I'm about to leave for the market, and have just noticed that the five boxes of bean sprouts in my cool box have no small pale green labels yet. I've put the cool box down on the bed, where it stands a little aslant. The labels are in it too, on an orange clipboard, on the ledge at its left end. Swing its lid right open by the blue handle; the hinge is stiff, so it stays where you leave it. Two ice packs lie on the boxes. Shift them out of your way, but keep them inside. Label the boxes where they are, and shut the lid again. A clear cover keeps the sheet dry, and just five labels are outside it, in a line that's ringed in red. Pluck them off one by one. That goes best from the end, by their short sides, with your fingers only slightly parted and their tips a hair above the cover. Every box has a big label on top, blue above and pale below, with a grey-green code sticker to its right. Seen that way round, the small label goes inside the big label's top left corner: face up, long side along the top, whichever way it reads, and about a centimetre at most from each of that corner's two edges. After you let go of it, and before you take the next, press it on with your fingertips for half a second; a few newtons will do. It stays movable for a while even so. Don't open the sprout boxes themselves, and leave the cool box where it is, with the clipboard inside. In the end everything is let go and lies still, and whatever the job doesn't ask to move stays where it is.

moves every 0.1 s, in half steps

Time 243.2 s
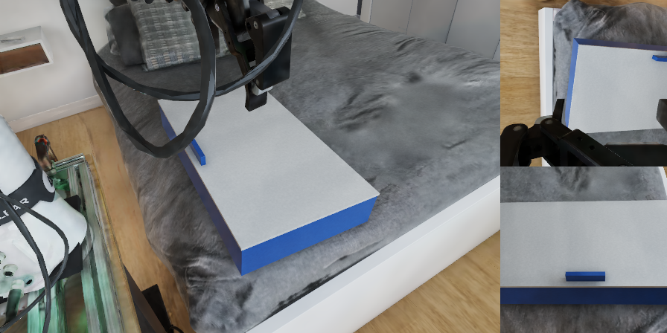C540 R492539331488596524449473582088e385440314

R495506510500494500460
R492514523500490498460
R478534556500474496460
R469552585500460494468
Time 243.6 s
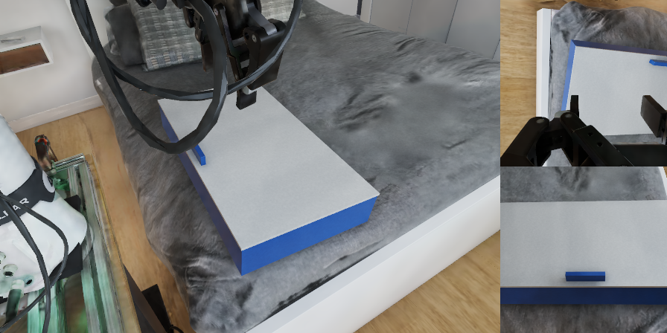C540 R490541335486596523444473579059e385440314

R455574620499442492478
R445588643501432490488
R438596657501426488500
R437600662503424488500
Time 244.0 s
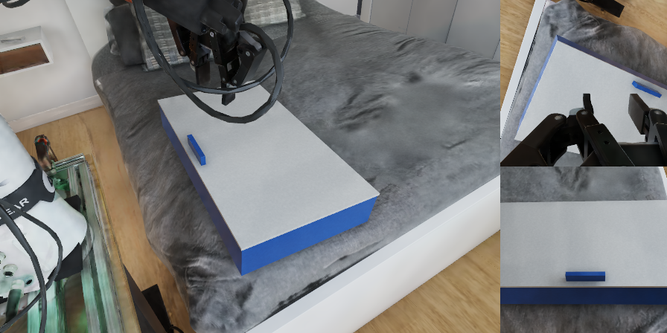C540 R482553356483597517421476557042e389439313

R439602661503422490500
R440604659503422490500
R442604657501422490500
R444606657501422490500
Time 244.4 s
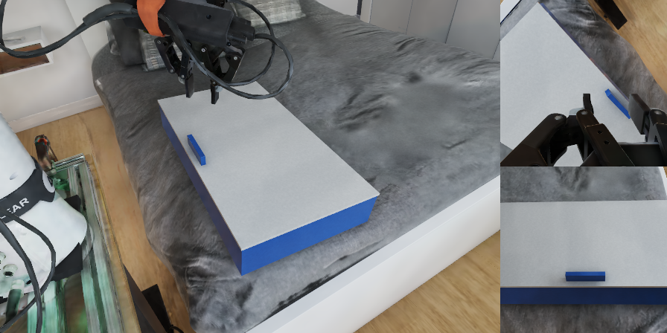C540 R472567380483598511404481522042e401437318

R446608659499420492500
R449610661499420492500
R453612660499422492500
R457616664499424492500
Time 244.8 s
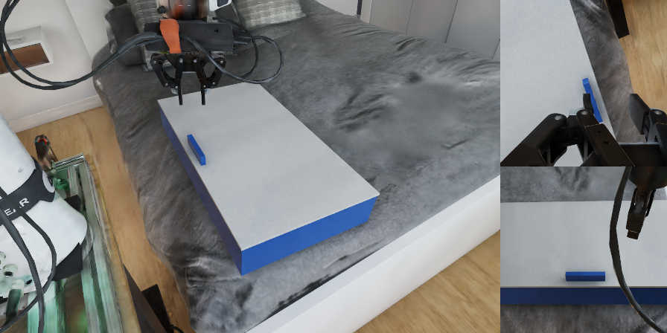C540 R461582402484599504402485483042e415436336

R460620654498434494500
R463624641498442494500
R473620611500462496500
R481612584500476498500
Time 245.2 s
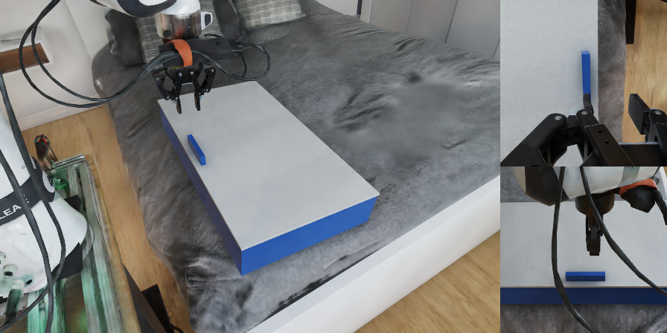C540 R453598420487599499410487458042e423442360

R490588557502488500500
R499562540502494500500
R504534530
R508514521
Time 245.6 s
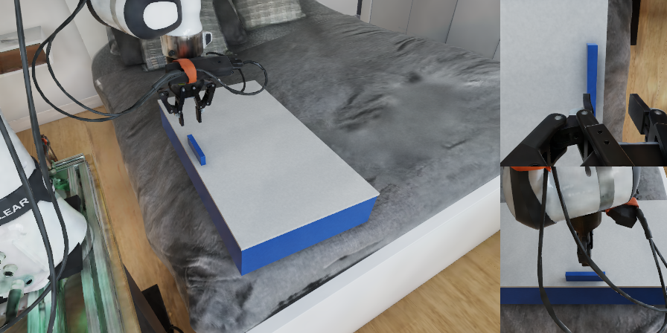C540 R451608425486599497411487456042e427448371

R507502517
R507496515
R505496514
R505496512
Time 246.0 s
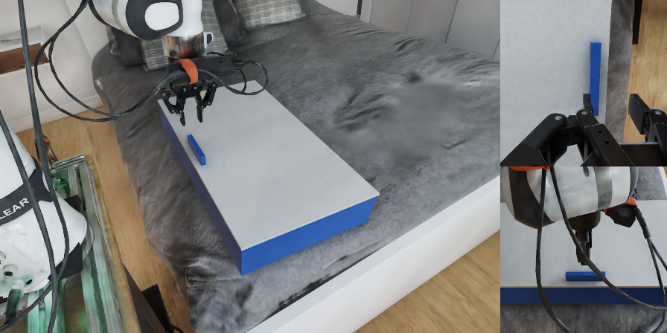C540 R452608426487599498411487456042e427448372

R503498510
R502498506
hold
hold
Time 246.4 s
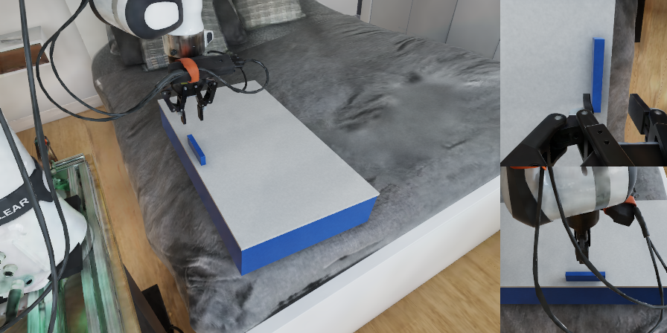C540 R452608427487599499412488455042e427448372

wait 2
R498516498
R496530498
R490572499
R488608499
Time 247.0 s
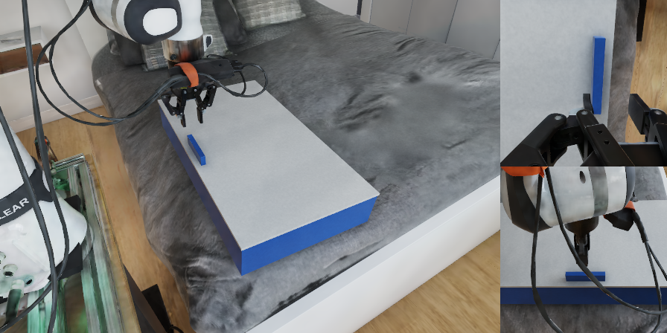C540 R451612427487599500412489455042e429451375

R488624499
R488630501
R494606502
R496578506
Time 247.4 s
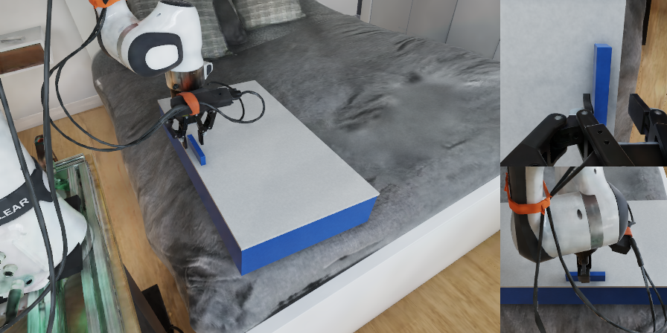C540 R448628426487599499412488455042e435461385

R501548508
R503526508
R505510508
R504502506
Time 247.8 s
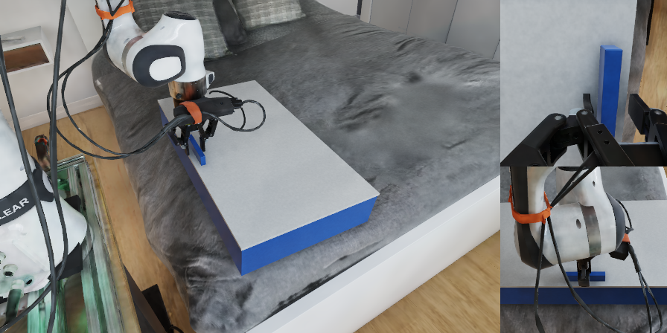C540 R448632427487599499412488455042e437466388

R502500502
hold
hold
hold
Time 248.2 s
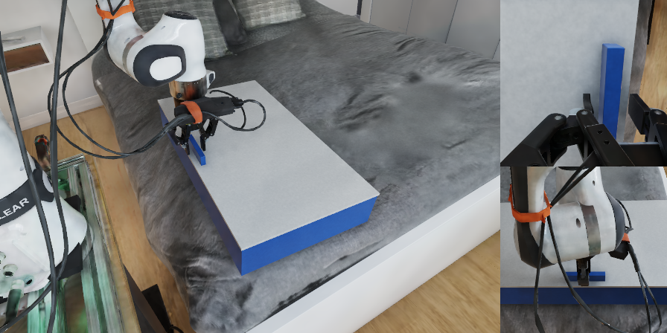C540 R449632427487599499412488455042e437466388

hold
hold
hold
hold
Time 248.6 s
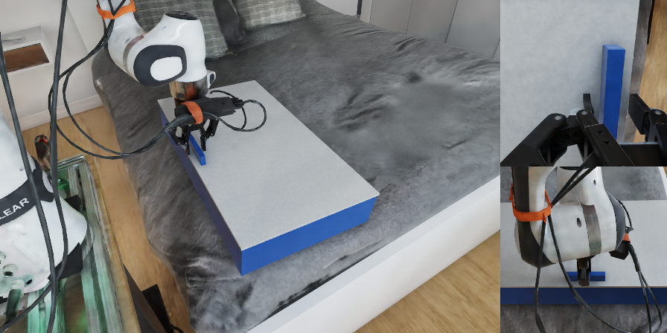C540 R449632427487599499412488455042e438466388

R500500500500500500460
R500500500500500500460
R500500500500500500462
R500500500500500500472
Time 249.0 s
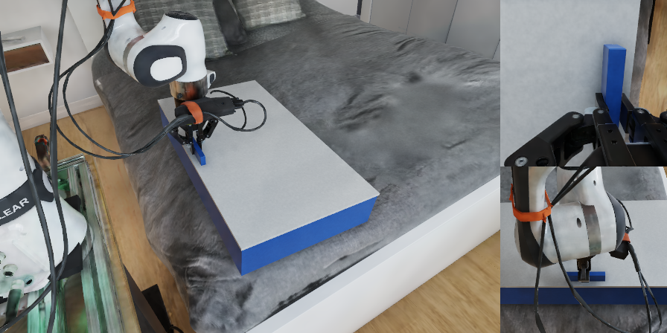C540 R449632427487599499411488455016e438466388

R498500498500500502482
R496500498500500502484
R496500498500500502484
R496500498500500502484
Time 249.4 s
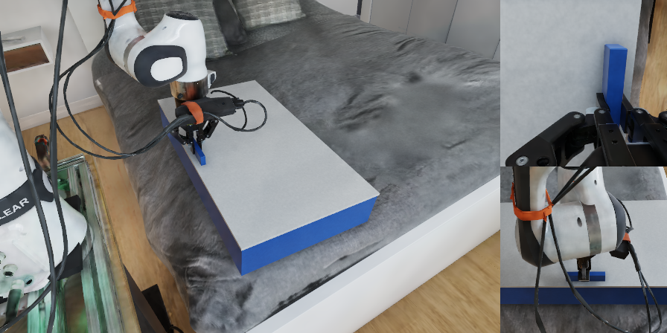C540 R449632427487599500411488455016e438466388

R496500498
R496500498
R496500498
R498500498
R498500498
R498500498
R500490498496498504490
R502478498494498506490
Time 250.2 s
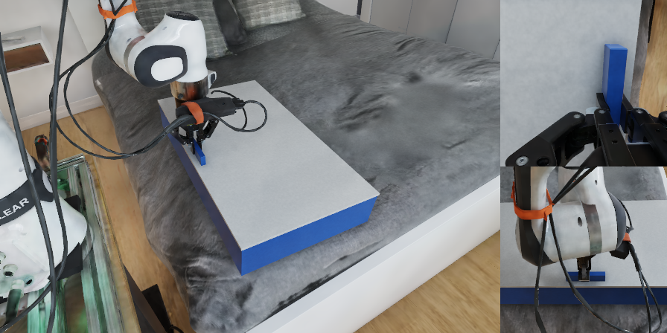C540 R449632427486599500412488455016e439466387

R510450501491498515490
R516420503488498523490
R527394506486498527490
R535376507484496529490
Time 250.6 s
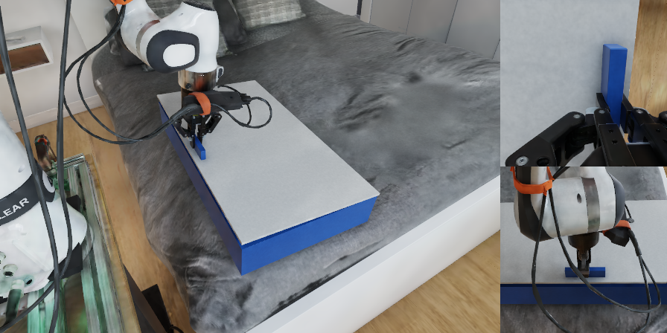C540 R450626427476597495414476456016e439462384

R541372511484496529490
R545374514484496529490
R549382516484496527490
R554386518484496527490
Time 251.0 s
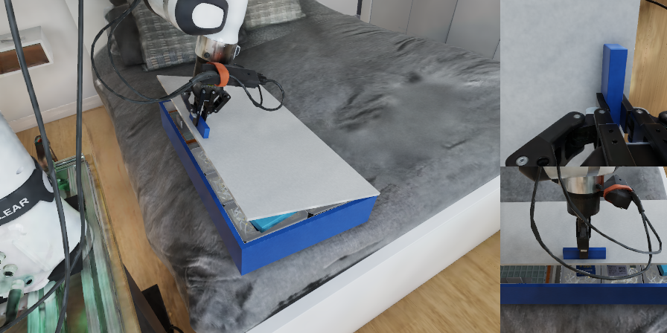C540 R455610429460591488419459457016e440457377

R558392521482496528490
R562394523482496528490
R566398527482494528490
R568404527480494528490
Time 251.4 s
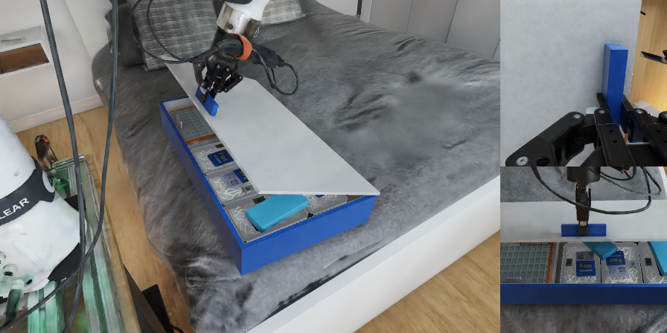C540 R463596432447583482427445460016e444459376

R570410528480494528490
R575414530480494528490
R575420532480494528490
R575426532480494526490
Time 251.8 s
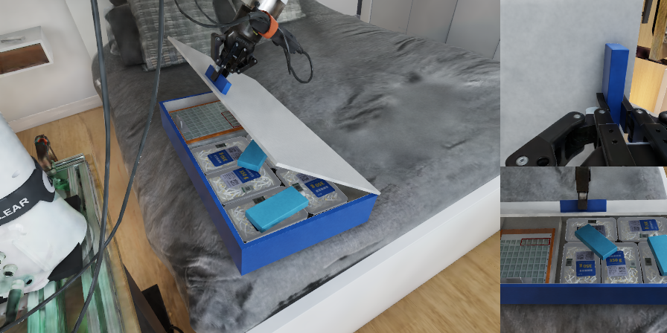C540 R472585435436573476437432462016e451466378

R562442527481494520490
R552456522483496513490
R535472515486496505490
R525484510488498501490
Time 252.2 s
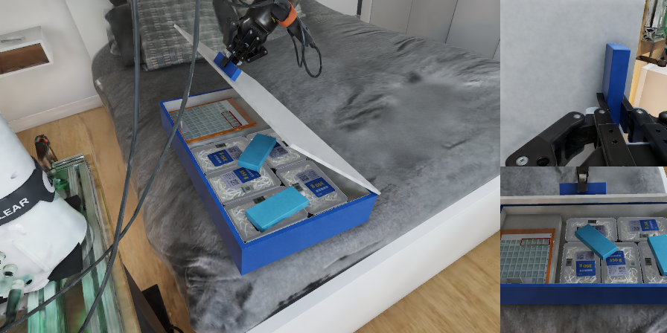C540 R477580438430566472444425464016e456474381

R517490507490498497540
R514494505490500495540
R512494503492500495539
R514496499490500495529
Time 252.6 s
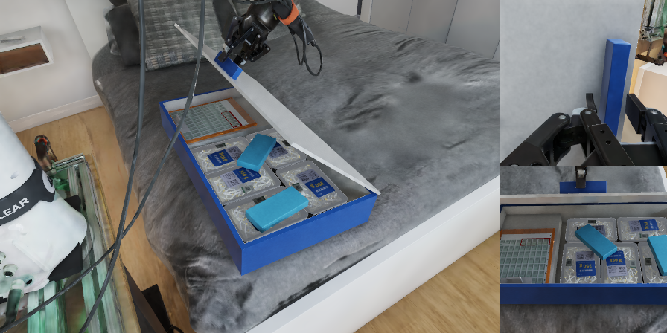C540 R478579439429565472445425464041e457476382

R512498497490500495520
R510502495492500495510
R506504498494500496500
R504504496
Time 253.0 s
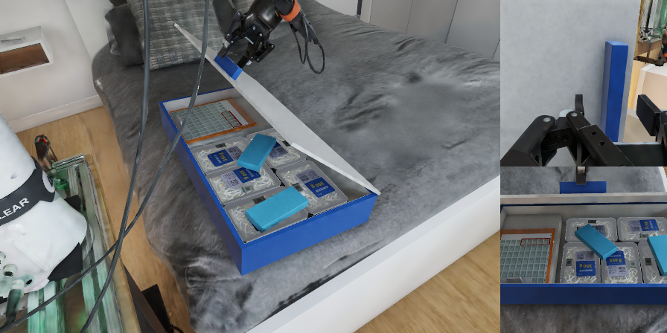C540 R479578439430565470444424467056e457477382

R502502496
hold
hold
hold
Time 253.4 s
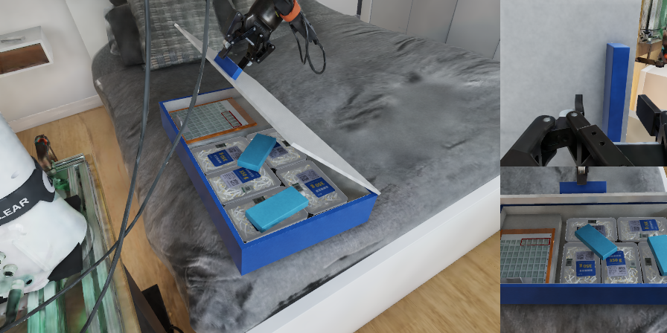C540 R479579439431565469444424467056e457478383

hold
R506488504502500498500
R515480507
R525468512504500496500
R535458515504500494500
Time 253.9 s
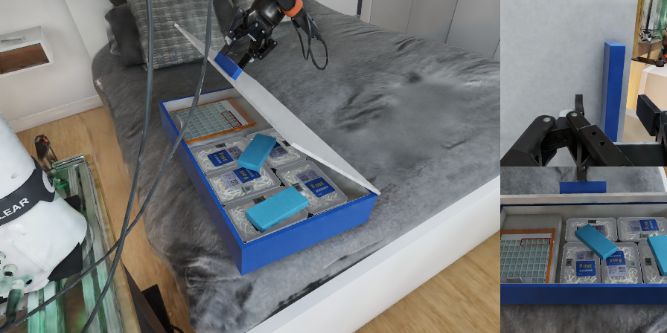C540 R481576440431566469443425467056e457478383

R537450515505500490500
R535446515505500488500
R508444499508498477500
R481442485510498469500
